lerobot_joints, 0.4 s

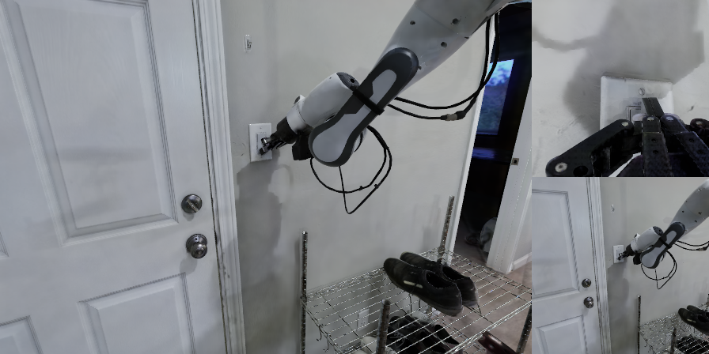R joints 10 23 -5 -114 -17 197 17, 785 111 347, 84 12 -52, -15 99 -1, 0. Camera 145 551 468, 79 -55 -26, -58 -82 -3
{"j1.pos": 9.8, "j2.pos": 23.3, "j3.pos": -5.4, "j4.pos": -114.0, "j5.pos": -16.8, "j6.pos": 196.7, "j7.pos": 16.8, "grip.pos": 0}

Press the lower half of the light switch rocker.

{"j1.pos": 17.1, "j2.pos": 13.2, "j3.pos": -12.4, "j4.pos": -127.2, "j5.pos": -13.9, "j6.pos": 200.1, "j7.pos": 14.6, "grip.pos": 50}
